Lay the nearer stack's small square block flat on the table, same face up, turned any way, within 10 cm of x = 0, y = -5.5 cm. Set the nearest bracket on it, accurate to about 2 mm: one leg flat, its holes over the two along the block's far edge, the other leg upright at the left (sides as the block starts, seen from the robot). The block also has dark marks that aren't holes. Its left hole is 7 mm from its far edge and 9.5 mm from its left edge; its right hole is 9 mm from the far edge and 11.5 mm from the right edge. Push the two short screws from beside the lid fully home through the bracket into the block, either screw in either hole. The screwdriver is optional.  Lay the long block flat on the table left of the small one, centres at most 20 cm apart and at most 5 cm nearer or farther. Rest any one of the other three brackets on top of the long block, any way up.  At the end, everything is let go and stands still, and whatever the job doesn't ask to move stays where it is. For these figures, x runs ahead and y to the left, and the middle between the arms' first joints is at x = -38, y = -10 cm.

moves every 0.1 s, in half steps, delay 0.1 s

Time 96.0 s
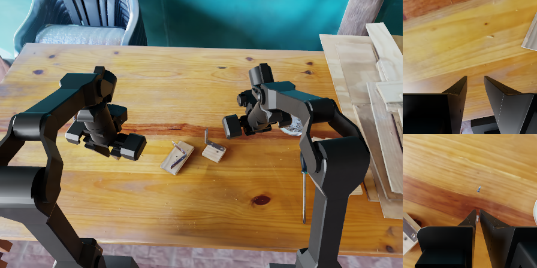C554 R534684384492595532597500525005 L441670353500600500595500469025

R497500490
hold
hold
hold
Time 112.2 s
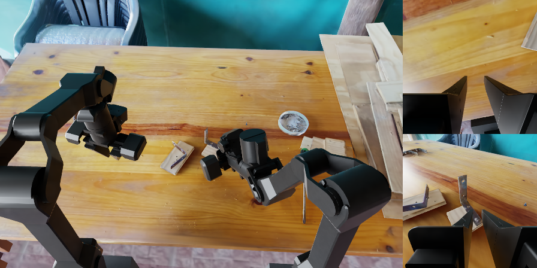C554 R512678370461552576588495548014 L441670353500600500595500469025

R500488500470498474500
R502490500470498474500
R502490500470496474500
R502488500470494474500
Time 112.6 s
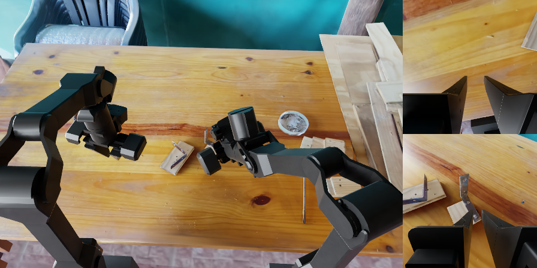C554 R512676369471573562585490551014 L441670353500600500595500469025

R500490498470492476500
R502492498470492476500
R502490498470492476500
R502488498468492476500
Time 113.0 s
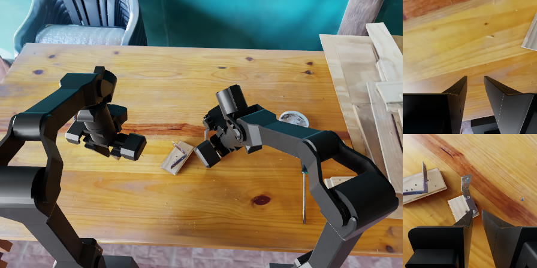C554 R512674369482588544580487558014 L441670353500600500595500469025

R502494500488452467500
R500498500505412460500
R500502500515390457500
R500500500515390457500
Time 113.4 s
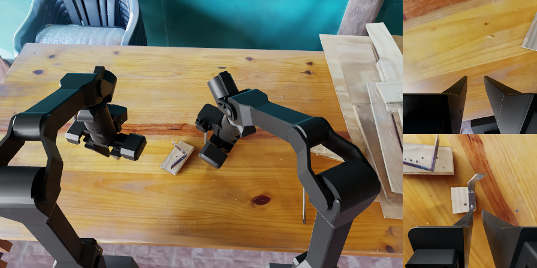C554 R512673369489594533545475586014 L441670353500600500595500469025

R500500500515392457500
R500500500515392457500
R500500500513392457500
R500500502513392457500
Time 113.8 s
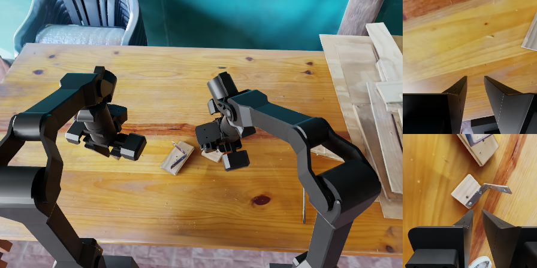C554 R512673368489594534467465587014 L441670353500600500595500469025

R500500502508434475500
R502500500503478492500
hold
hold
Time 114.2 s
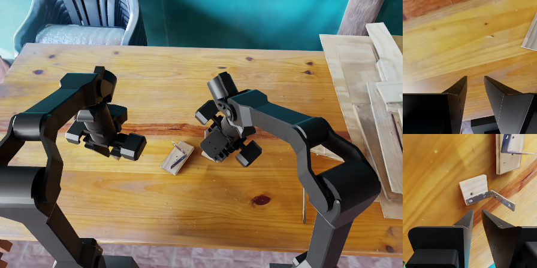C554 R513673368489594534432468566014 L441670353500600500595500469025

hold
hold
R500502504500498498500
R507502516500492494500
R514504531497484488500
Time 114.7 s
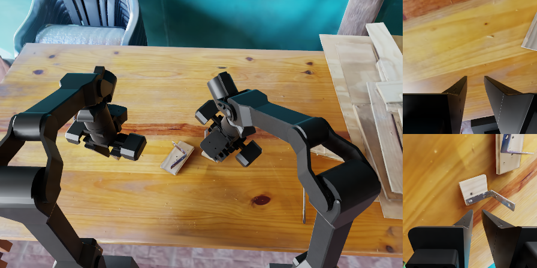C554 R513673369490594533430469565014 L441670353500600500595500469025

R525508542495478484500
R532512550493470480500
R540516555490466479500
R544518557488464479500
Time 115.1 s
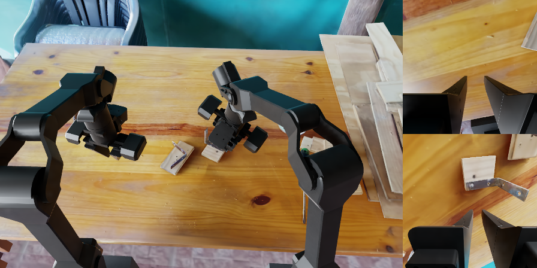C554 R518675377494596528418480553014 L441670353500600500595500469025

R548522553487464481500
R548524549487464483500
R547524543489466485500
R543522533489470489500
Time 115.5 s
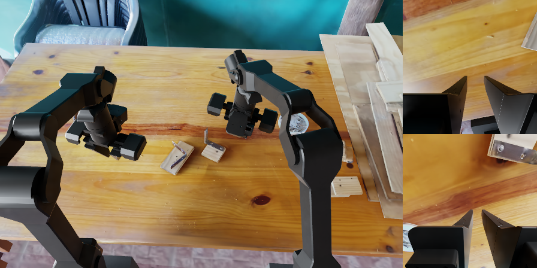C554 R527680388500598518405494532014 L441670353500600500595500469025

R534518524491478493500
R521510515494486496500
R506504506498494498500
hold
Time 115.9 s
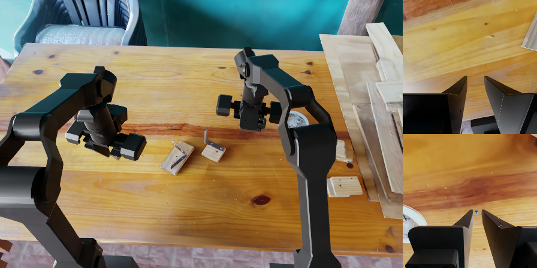C554 R533683392502599513402500518014 L441670353500600500595500469025

hold
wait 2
R500504500
R502506502
R500510500
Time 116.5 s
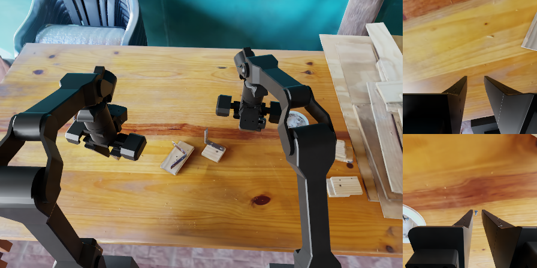C554 R533684392502599514402500518014 L441670353500600500595500469025

R500510500
R502512500
R502512500500502500500
R500512502
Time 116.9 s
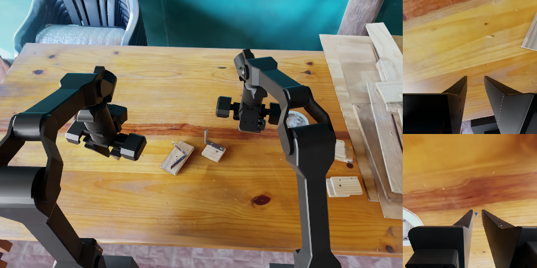C554 R533686392502599514402500518014 L441670353500600500595500469025

R500510502
R500508500
hold
hold
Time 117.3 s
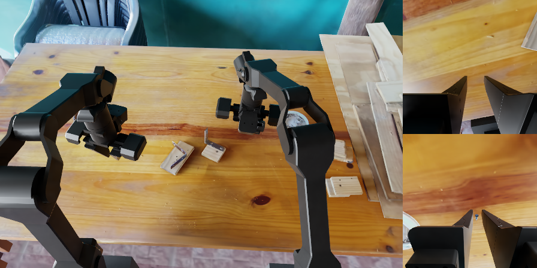C554 R533687392502599514402500518014 L441670353500600500595500469025

hold
hold
R500502500498500500492
R500502500498500500492
hold
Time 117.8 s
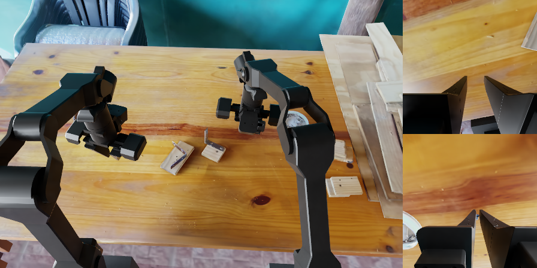C554 R533687392503599513402500519005 L441670353500600500595500469025

hold
hold
R500490500
R500480500
R500484500
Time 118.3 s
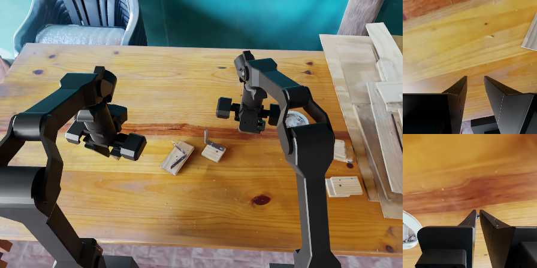C554 R533686392503599513402500519004 L441670353500600500595500469025

R500492500
hold
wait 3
R500492502
R500486502
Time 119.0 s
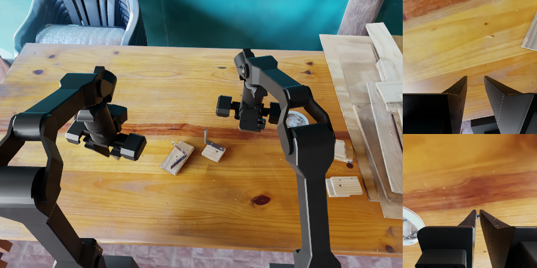C554 R533685392503599513402500519004 L441670353500600500595500469025

R500490500503544508500
R500496500503586514500
R500502500501608518500
R502500500501606518500
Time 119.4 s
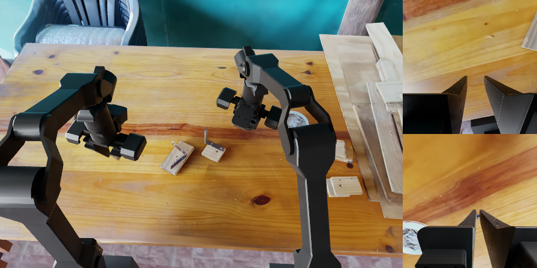C554 R533683392503599514416495554004 L441670353500600500595500469025

R502500500501604516500
R500502498501604516500
R500500500501606518500
R500502500501606518500
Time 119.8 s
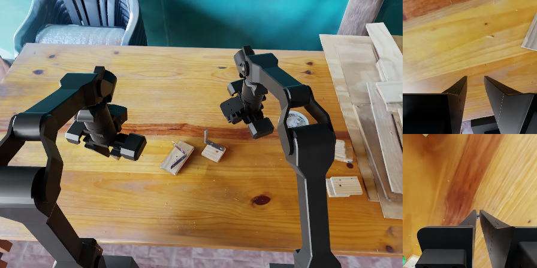C554 R533683393502599513474488596004 L441670353500600500595500469025

R502500500501606518500
R502500500501606516500
R500494502515568519500
R500492504527532518500
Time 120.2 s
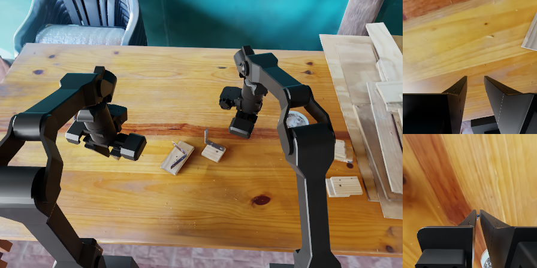C554 R533682393502599514545486588004 L441670353500600500595500469025

R500488506535512515500
R498486504535512517500
R500488502534512520500
R500486502534510520500
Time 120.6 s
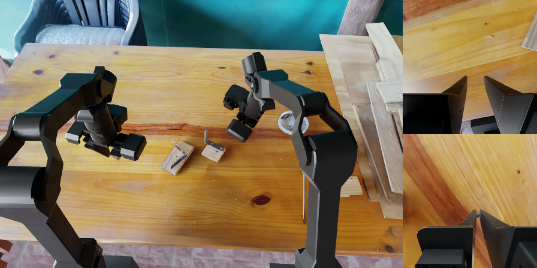C554 R532680393493593537557473578004 L441670353500600500595500469025

R500488502534510520500
R498488502534510520500
R498486502532510522500
R500484502532508522500
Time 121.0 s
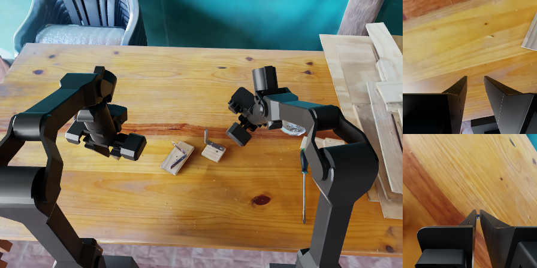C554 R532678394485580558567465566004 L441670353500600500595500469025

R500486500532506522500
R502488500532506522500
R500486500532504522500
R500484502532504524500
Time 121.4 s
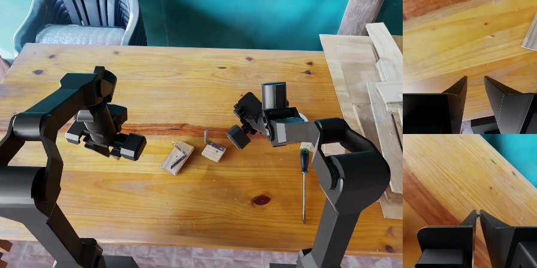C554 R532675394477562575575463554004 L441670353500600500595500469025

R500486502532502524500
R500488500532502524500
R500486500532500522500
R500486500530500522500
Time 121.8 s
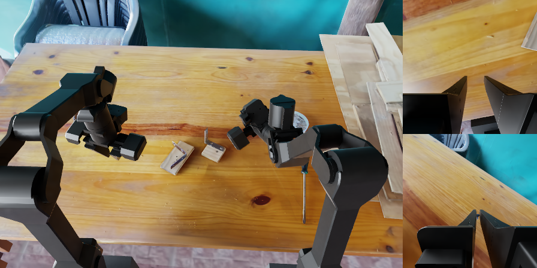C554 R532671395470539587582465545004 L441670353500600500595500469025

R500492500517500513500
R500500500506500506500
R500502500
hold
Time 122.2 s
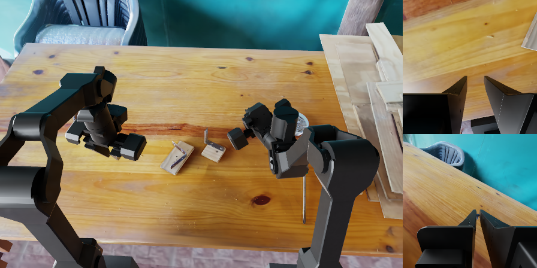C554 R532670395467527590585467541004 L441670353500600500595500469025

hold
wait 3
R485504493498498504500
R452512473493496517500
R412526448486492531500
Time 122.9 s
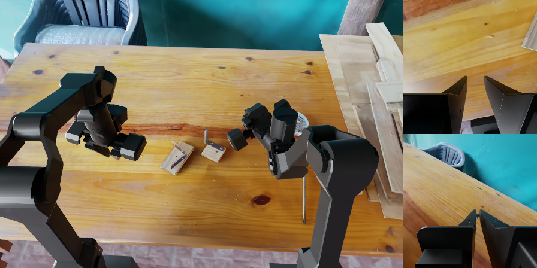C554 R530670394466527590585469542004 L441670353500600500595500469025

R390534426481488540500
R390532416481488540500
R410524420483490535500
R446514446488494523500
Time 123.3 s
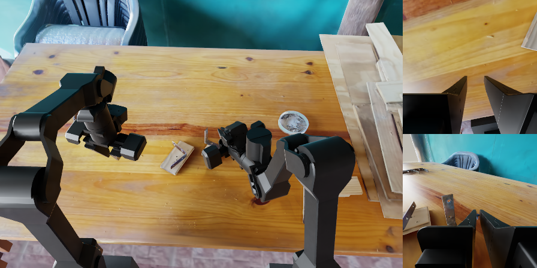C554 R509676379452527584586497550004 L441670353500600500595500469025

R480506479493498511500
R498502496
hold
hold
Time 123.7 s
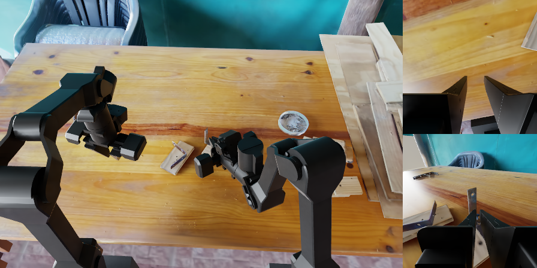C554 R505677374449528582586505551004 L441670353500600500595500469025

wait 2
R500504500
R502506502
R502510502
R502508502
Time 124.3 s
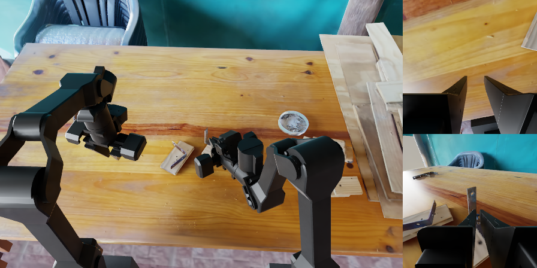C554 R505678374450528582586505551004 L441670353500600500595500469025

R502508502
R502504502
hold
hold
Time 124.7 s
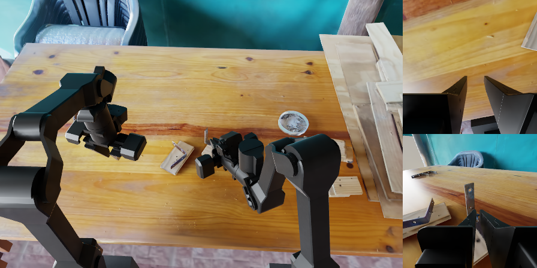C554 R505679375450528582586505551004 L441670353500600500595500469025

hold
R498500500
R496502500
R498504500
R498508500
R500508500
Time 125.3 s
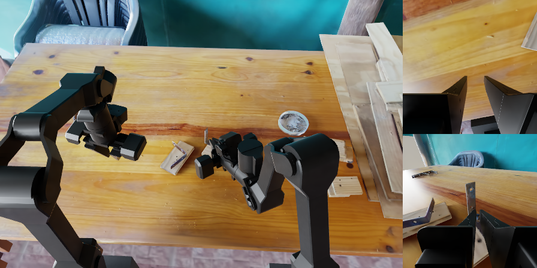C554 R505680375449527582586505551004 L441670353500600500595500469025

R500506500
hold
hold
hold
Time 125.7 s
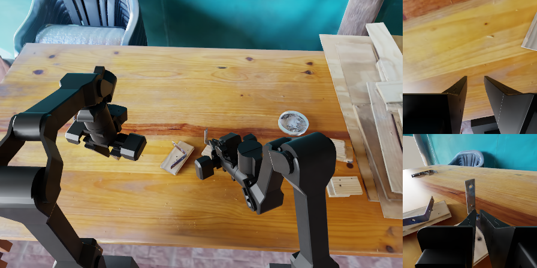C554 R505681375449527582586505551004 L441670353500600500595500469025

hold
R500500500500500500510
R500500500500500500510
R500498500500500500506
hold
R502490500504500496500
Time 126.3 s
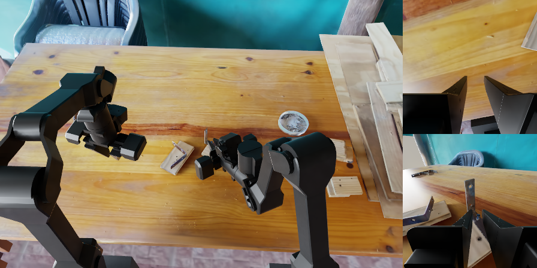C554 R505681375449527582586505551014 L441670353500600500595500469025

R502482498507500491500
R500488498506500494500
hold
hold
